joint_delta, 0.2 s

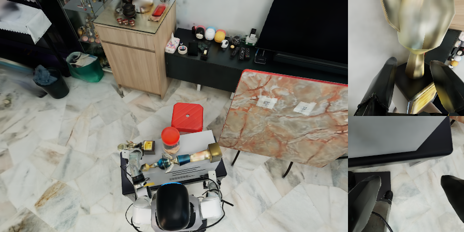R joints -13 -11 -9 78 -2 -3 7, 221 -247 142, 46 -8 -88, -2 -100 8, 76. L joints -28 5 21 -1 -94 17 82, 377 187 414, 63 -5 -78, 78 -4 63, 46. Camera -111 0 1526, 54 -2 -84, -7 -100 -2

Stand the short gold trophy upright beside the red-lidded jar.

L489508501527499504491499
